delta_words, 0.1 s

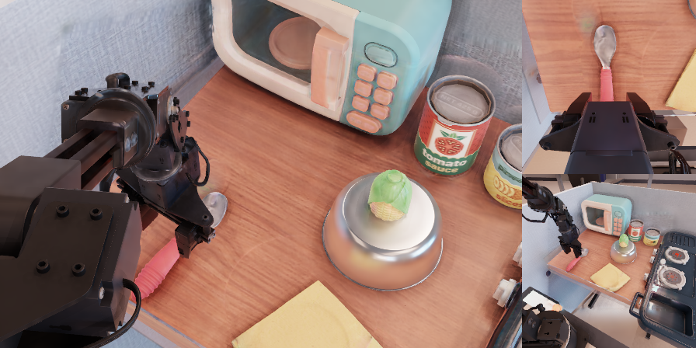R -82 549 341, 0 100 1, 82 1 -57, 44. Camera 613, 0 81 59, 100 0 0

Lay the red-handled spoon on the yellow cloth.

R left 8 down 15 near 3 tipnear 1 close 1
